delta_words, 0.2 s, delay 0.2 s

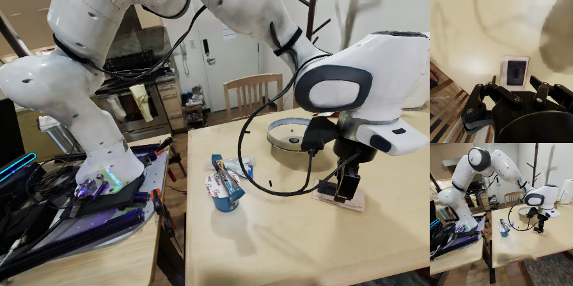R 268 386 296, -3 100 -1, 52 3 85, 89. Camera 417, -9 54 84, 99 17 0

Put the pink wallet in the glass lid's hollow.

R right 4 down 20 away 4 tipaway 1 cw 1 tipright 2
